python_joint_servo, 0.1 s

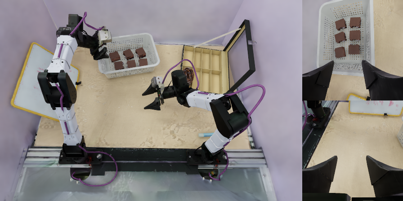R joints 29 94 44 23 -66 -27, 248 3 142, -14 97 -19, 99 14 1, 70. L joints 0 118 116 -57 47 70, 496 205 217, 34 -73 -59, -94 -22 -27, 67. Camera -186 12 975, 46 -4 -89, 0 -100 4
right.servo_j([0.510, 1.638, 0.762, 0.400, -1.161, -0.465])
right.gripper.move(0.070)
left.servo_j([-0.001, 2.067, 2.031, -0.988, 0.817, 1.230])
left.gripper.move(0.067)

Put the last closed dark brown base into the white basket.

left.servo_j([0.007, 2.061, 2.017, -0.988, 0.812, 1.237])
